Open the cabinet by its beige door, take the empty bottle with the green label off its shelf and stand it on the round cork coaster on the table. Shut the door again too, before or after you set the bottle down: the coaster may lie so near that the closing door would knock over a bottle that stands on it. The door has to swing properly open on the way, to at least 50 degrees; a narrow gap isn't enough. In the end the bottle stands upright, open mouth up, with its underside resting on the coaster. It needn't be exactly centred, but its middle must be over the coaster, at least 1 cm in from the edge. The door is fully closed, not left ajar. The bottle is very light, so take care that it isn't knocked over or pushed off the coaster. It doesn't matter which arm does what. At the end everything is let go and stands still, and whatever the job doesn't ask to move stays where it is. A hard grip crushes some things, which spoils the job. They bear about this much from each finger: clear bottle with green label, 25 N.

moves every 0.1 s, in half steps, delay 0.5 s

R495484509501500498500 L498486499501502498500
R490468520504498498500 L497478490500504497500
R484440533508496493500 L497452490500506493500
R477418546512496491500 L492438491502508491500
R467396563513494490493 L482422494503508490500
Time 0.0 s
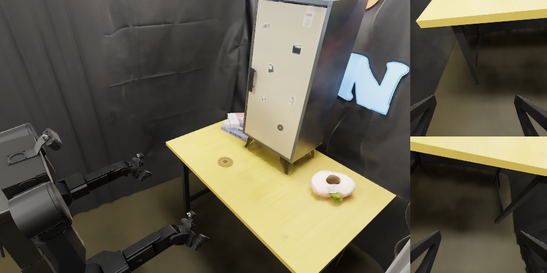C535 R497755425572555543560483422100e407729349 L414755533560555558563512423099e318730466

R462382572514494488493 L479414491503508490500
R463364578518494486493 L480398490504510488500
R465352582521494483500 L483388487504514485500
R466348580521494483494 L480382490507512485500
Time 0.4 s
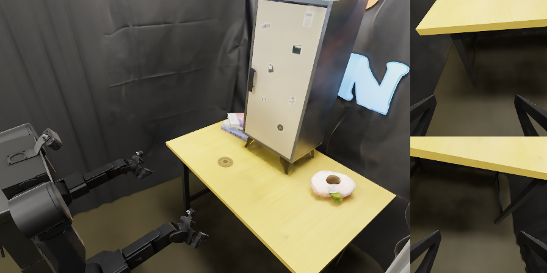C535 R496750426572554543560483422100e407729350 L416749532564553555560510421099e317729466

R463354578519494485500 L479384491508512486500
R461354576519494485494 L484382488507514485500
R459354577521492486500 L485380491507512485500
R461354573519494485495e543482571 L489372494508512483500
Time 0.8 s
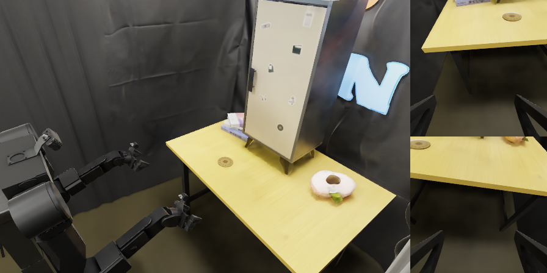C535 R488729439574546549561487422089e405731359 L414728529574546549553505415099e313728469

R461356571519494485500e555474570 L490368493509512482500
R458354574518492483494 L488370493509512482500
R459358567517494485500 L487374490508512483500
R454358573520492487494e550456589 L489376491508512483500
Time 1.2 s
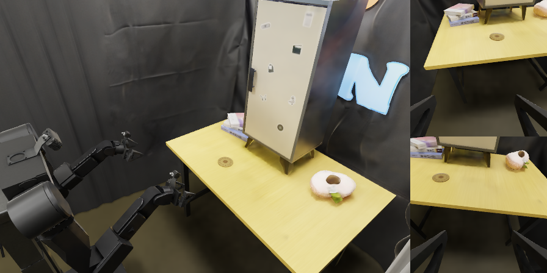C535 R481706453575536556562491422081e408730371 L410708526582540542545502411099e310726475

R455358569519494485500e562446580 L489376491508512483500
R457362568516494482494 L488388493507510485500
R460370568515494487500 L488398493508508486500
R458384571513494490495e544428584 L489418494506506489500
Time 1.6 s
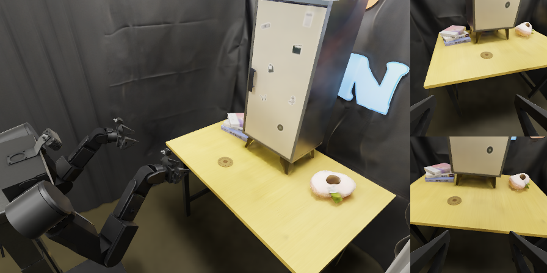C535 R475683466576526560564494423074e416724385 L409685523589529534536500407099e312722483

R462390566511496489500e556422571 L492430494505506491500
R471408554505496486500 L494450495503506492500
R479428544505498491500 L494462498502504494500
R480448533504498495500e534450528 L494482501
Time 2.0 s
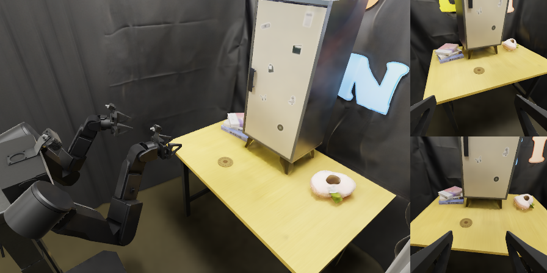C535 R468660476576513564565498424067e424716399 L408666521594520528528499404099e316718492

R481458528504498495500e545448517 L497488500
R491472515499498492500 L497494500e487490510
R500494507 L497494500e487490510
R499500504 L498498496
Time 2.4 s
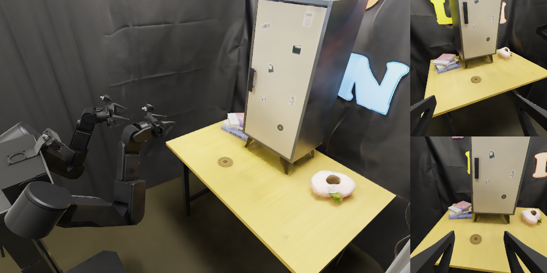C535 R462640488575503566566500425063e432703413 L407655520596514524524500403099e319714498

R499498504 L503502490
R499498504 L503502492
R500496503 L504502495
R499496502
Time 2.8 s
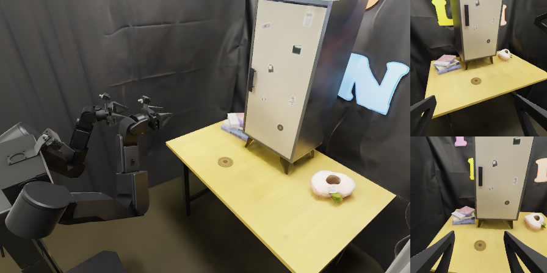C535 R460634491574501567567502426063e436697416 L406653521596513525525500403099e319713499

R500498500
hold
hold
hold
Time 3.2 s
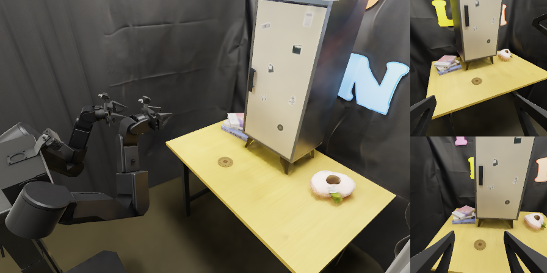C535 R460634491574501567567501426063e436697416 L406653521596513524524500403099e318713500

hold
B505500499
B510500500
B515500500
B518500500
B520500500
B520500500
B520500501
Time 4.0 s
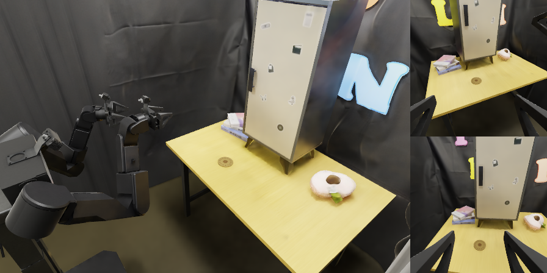C535 R460634491574501567567501426063e437697417 L406653521596514524524500403099e319713500

B520501500
B520501500
B520501500
B520501501
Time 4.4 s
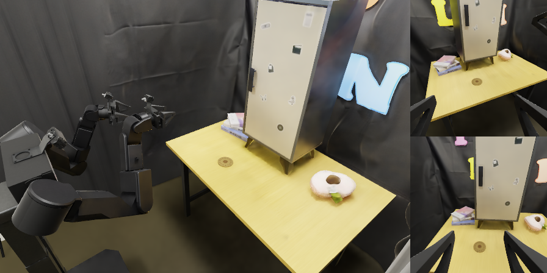C535 R464634494574501567567501426063e440697419 L410653523596514524524500403099e322713503

B520501501
B520501500
B520501500
B520501500
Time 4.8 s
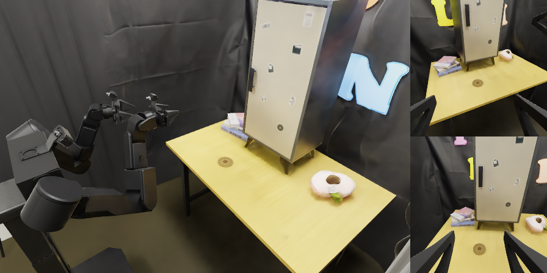C535 R467634497574501567567501426063e443697422 L413653526596514524524500403099e325713505

B520501500
B520501501
B520501501
B520501500
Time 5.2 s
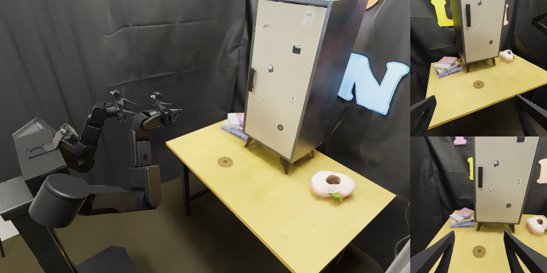C535 R471634500574501567567501426063e448697425 L418653529596514524524500403099e330713509

B520501500
B520501500
B520501501
B520501501
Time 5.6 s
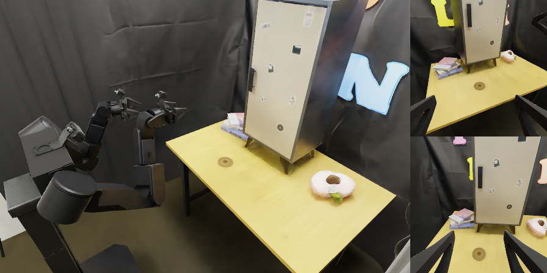C535 R475634503574501567567501426063e451697428 L421653532596514524524500403099e333713511

B520502500
B520502500
B520502501
B520502501
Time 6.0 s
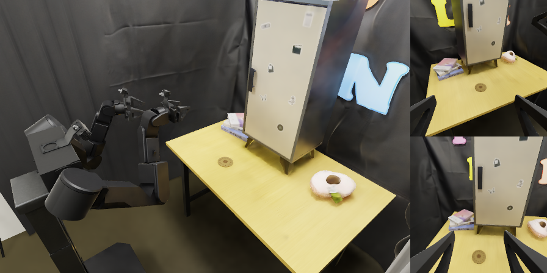C535 R479634506574501567567501426063e455697431 L425653535596514524524500403099e337713514

B520501501
B520501500
B520501500
B520501501
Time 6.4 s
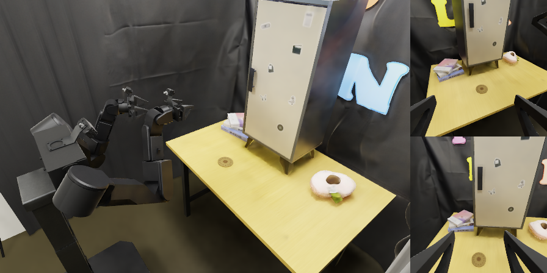C535 R483634509574501567567501426063e459697435 L429653538596514524524500403099e341713518

B520502501
B520502500
B520502500
B520502500
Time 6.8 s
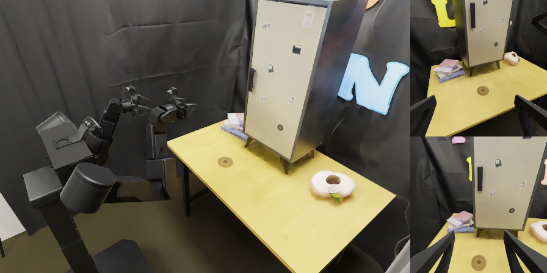C535 R486634513574501567567501426063e463697438 L433653542596514524524500403099e345713521

B520501501
B520501501
B520501501
B520502501
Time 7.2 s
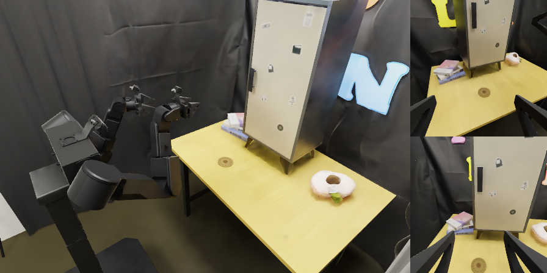C535 R490634516574501567567501426063e467697441 L436653545596514524525500403099e349713524

B520502500
B520502500
B521502501
B521501501
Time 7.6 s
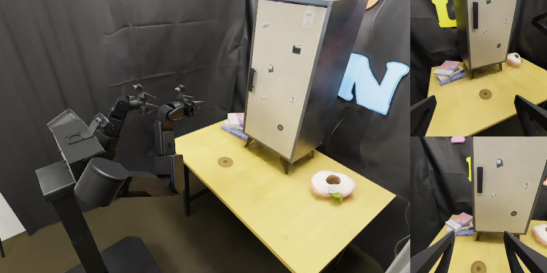C535 R494634519574501568568501426063e471697444 L440653548596514524525500403099e352713527

B521501500
B520501500
B520501501
B520502501
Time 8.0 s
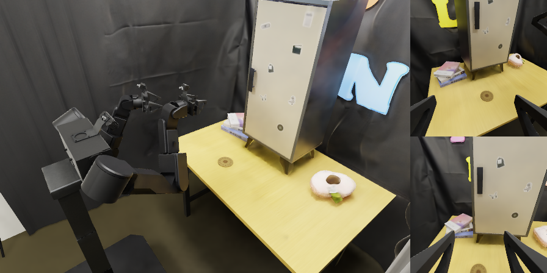C535 R497634522574501568568501426063e474697447 L443653551596514524525500403099e356713529

B520502500
B520502500
B520502501
B520501501
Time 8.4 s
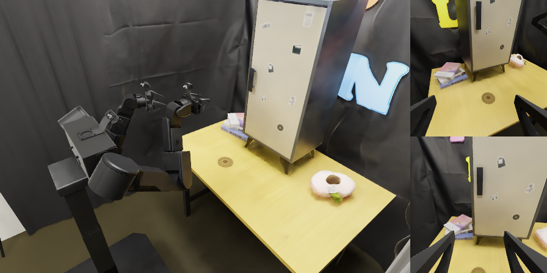C535 R502634525574501568568501426063e478697450 L448653554596514525525500403099e360713533

B520501501
B520501500
B520502500
B520502500
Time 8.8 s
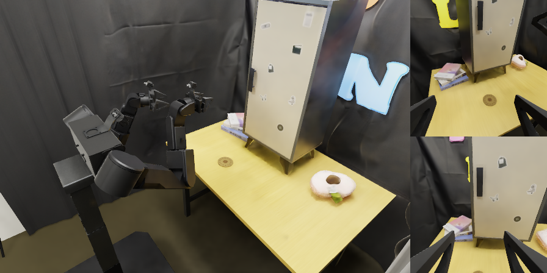C535 R505634528574501568568501426063e482697453 L451653557596514525525500403099e363713536

B520502501
B520502501
B520501500
B520501500
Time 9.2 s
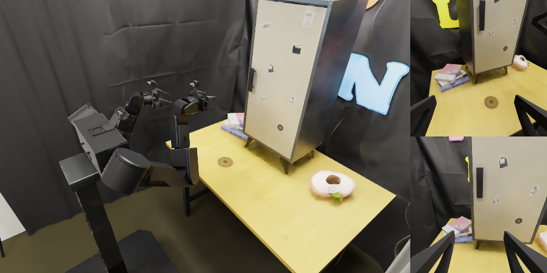C535 R509634532574501568568501426063e486697457 L455653560596514525525500403099e367713539

B520501501
B520502501
B520502500
B520502500
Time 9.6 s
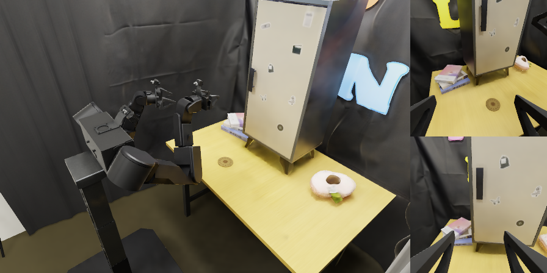C535 R512634535573501568568501427063e489697460 L458653563596514525525500403099e371713542

B520502501
B520501501
B520501500
B520501500
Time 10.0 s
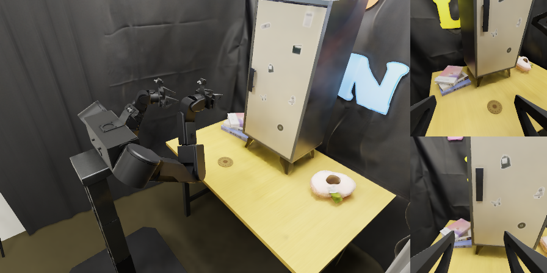C535 R516634538573501568568501427063e493697463 L463653567596514525525500403099e375713545

B520502501
B520502501
B520502501
B520502500
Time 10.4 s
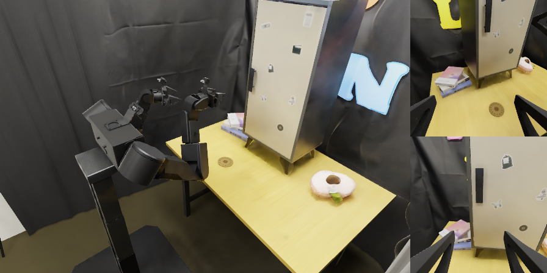C535 R520634541573501568568501427063e497697466 L466653569596514525525500403099e378713548

B520501500
B520501500
B520501501
B520502501
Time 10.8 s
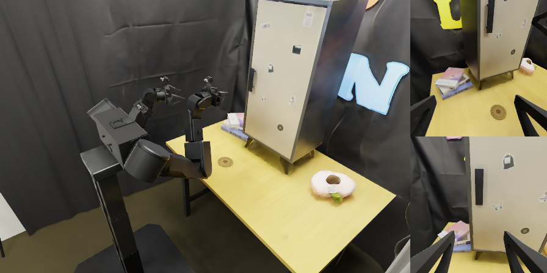C535 R524634544573501568568501427063e501697469 L470653573596514525525500403099e382713551

B520502500
B520502501
B521502501
B521501501
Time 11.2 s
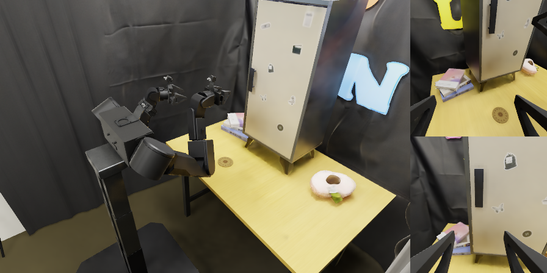C535 R528634548573501568568501427063e505697473 L474653576596514525525500403099e386713554

B521501500
B520501500
B520502501
B520502501
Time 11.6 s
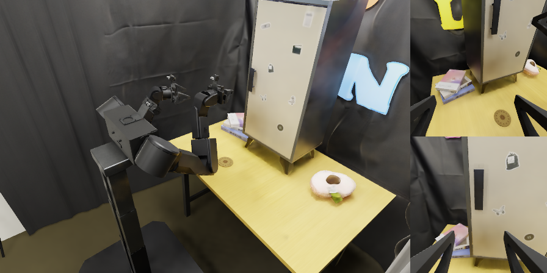C535 R531634550573501568568501427063e508697475 L477653579596514525525500403099e389713557

B520502500
B520502500
B520502501
B520501501
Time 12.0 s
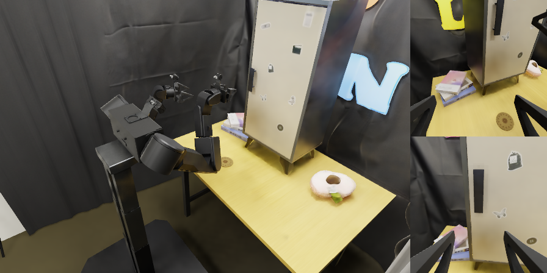C535 R535634554573501568568501427063e512697479 L481653582596514525525500403099e393713561

B515501500
B510501500
B505501500
hold
